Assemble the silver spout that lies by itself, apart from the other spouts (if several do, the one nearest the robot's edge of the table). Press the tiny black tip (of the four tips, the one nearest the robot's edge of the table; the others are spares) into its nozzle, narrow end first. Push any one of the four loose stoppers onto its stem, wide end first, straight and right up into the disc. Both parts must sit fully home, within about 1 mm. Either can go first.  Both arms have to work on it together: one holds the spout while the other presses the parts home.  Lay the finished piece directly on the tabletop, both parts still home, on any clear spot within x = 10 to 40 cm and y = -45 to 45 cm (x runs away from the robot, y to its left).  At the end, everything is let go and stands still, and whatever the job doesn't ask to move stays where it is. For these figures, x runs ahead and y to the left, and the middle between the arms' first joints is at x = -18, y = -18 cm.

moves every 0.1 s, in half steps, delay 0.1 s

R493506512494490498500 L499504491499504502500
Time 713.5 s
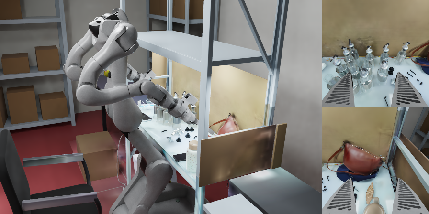C520 R559666624573563526535498406119e414605590 L507667755571564530540500408119e369603700

R488512525491480494500 L500510483499510504500
R476526544484462492487 L499518465500518506491
R466536558479450487487 L499524454499522508491
R460540568475442486483 L496534440499528513492
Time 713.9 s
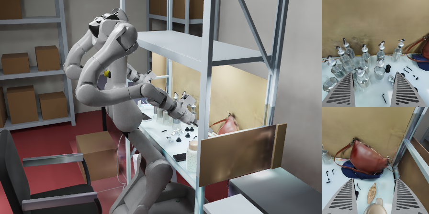C520 R556669631571562534551488415108e416603581 L507669750571566524532501405112e368602704

R457542571474440485490 L497540432499534514500
R459542572472438485484 L499544431499538514493
R461542573472438485489 L503546432501538513495
R466536575472438483484 L506548436501536513493
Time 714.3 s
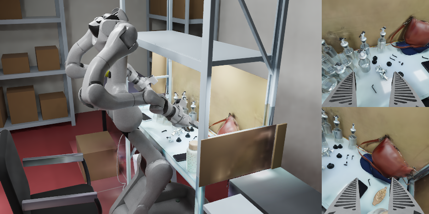C520 R547678645559563550579469447085e425601563 L507677736569572506508500400102e369601717

R467536573474436483490 L509550439501536513500
R469534572475436482484 L514550448501534513493
R474534571473438481489 L517550453501532513495
R478530567475442482486 L516542465503528510493
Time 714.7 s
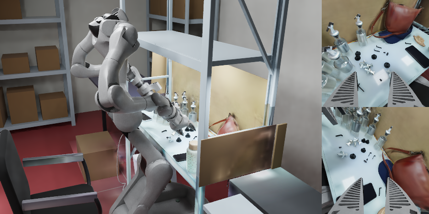C520 R538687660541568561588454493062e442602553 L509688721561579488483499401091e376603731

R489524560477446482492 L514534475503522508500
R497516546484462487492 L511524483502516505493
R508506533489474489500 L508516490500510504496
R506500517496486494500 L505508498
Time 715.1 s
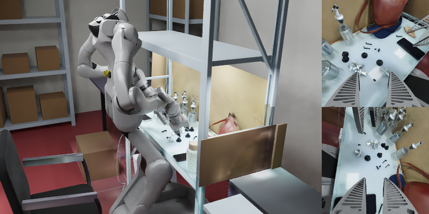C520 R532693671526574562581448528048e458606553 L511694715554582480469498405082e385605740

R510496506500496496500 L501504503
R506498500
R504498500
hold
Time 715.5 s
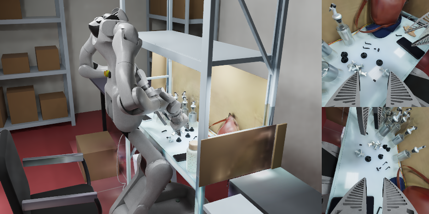C520 R533693672525574562579447532047e461607554 L511695715554582480468498405080e387606741

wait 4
R493506508494490498500 L514508491502502501491
R484512518491478494500 L530516479503504499491
R477516532485462490500 L559526472504506500474
R469524539477450487500 L579534458504508500480
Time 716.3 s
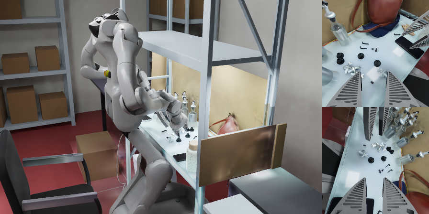C520 R529696675520577561573447543047e465607555 L514698710552583479465498406064e391608741

R474520544476446484500 L585538465505508498477
R482516546477446482500 L580542471503506497487
R490508541484460485500 L555540487501502496490
R499500534491474490500 L530534501
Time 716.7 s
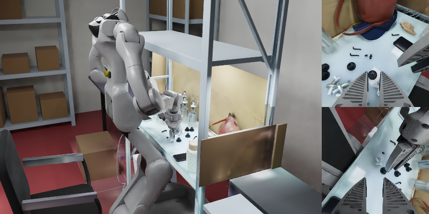C520 R521702682507585552546451574047e476612562 L526708702550583477460499408032e406615740

R500500517495488496500 L510518502
R503498508 L506504500
L506498502
L506498502
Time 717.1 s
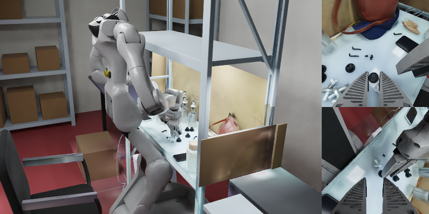C520 R521702685506587550538452579047e480613566 L528711702551583477460499408030e409616739

L506496502
L506496502
L504498501
L504498501
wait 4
L500514500
L500526500
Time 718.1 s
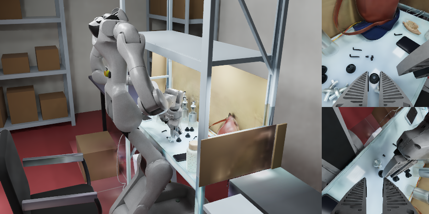C520 R521702685506587549538452579047e480613566 L529712702552583478460500408030e409616739

L498530499
L500526500
L500518500
L498510499
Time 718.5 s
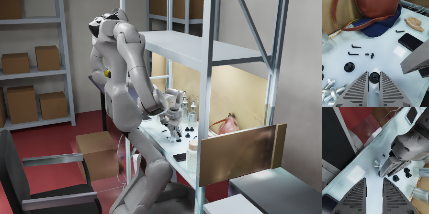C520 R521702685506587549538452579047e480613566 L529716702552583478460500408030e409616739

L499504497502502501470
L499504497502502501470
L497502501499500502487
L495504502499500502487
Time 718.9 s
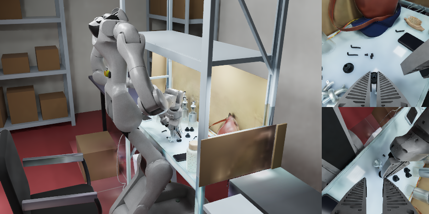C520 R521702685506587549538452579047e480613566 L530717702552583478460501409015e410616739

L496504500499500502487
L494502498
L496502499
L496502499
L496502499
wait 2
R499502502499490504500 L498490499
R500504504500482506500 L498478499
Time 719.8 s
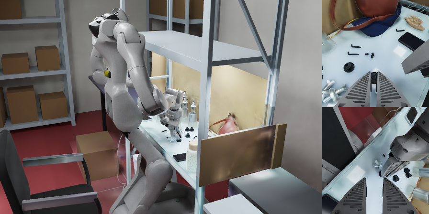C520 R520702685504587549537453580047e481613566 L529717702551583478460500409015e410616739

R508506507500470511500 L502456505501500496490
R507510509499458514500 L503442510504502491490
R515508521491450505500 L500448532507508477490
R515506534489446496500 L497458557510514463490
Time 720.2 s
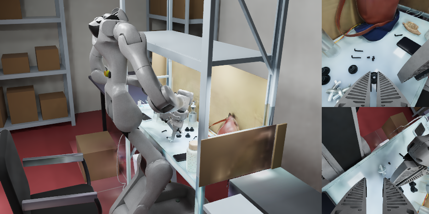C520 R518706685484588545520458588047e492613574 L529709704555581478459503409015e406614741

R505498553487452480500 L490470563512516458490
R502498561482458465500 L485480559512516458490
R485496565484466466500e524504581 L486484551510514463490
R487496566485472466500e521498573 L489484543510512470490
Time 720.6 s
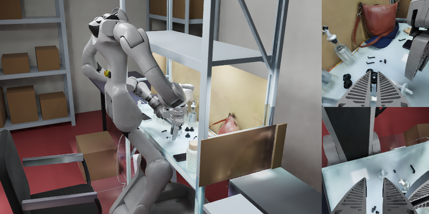C520 R516709692486595526483471594047e502615591 L529702717573564477454522414015e392606746

R502502548492484476500 L495486530509508478490
R502508538499492487500 L497490523507506483490
R503510514 L502492512504504491490
R501500509e509496506 L504494506
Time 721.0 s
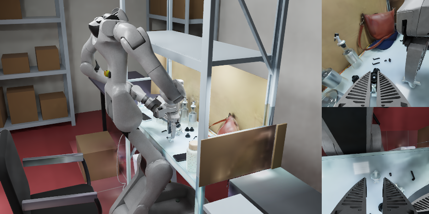C520 R515711699498598519468481593047e504615601 L527701723580555476453532418015e390603748

R505498504e511494500 L506492502
R505498504 L506492502
R500498504 L504492501
R499498504 L504492500
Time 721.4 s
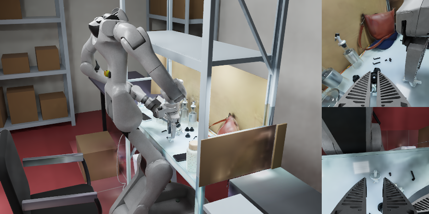C520 R516711699498598519468481593047e505614601 L527701723580554476453533418015e390603748

L504494500
L503496499
hold
hold
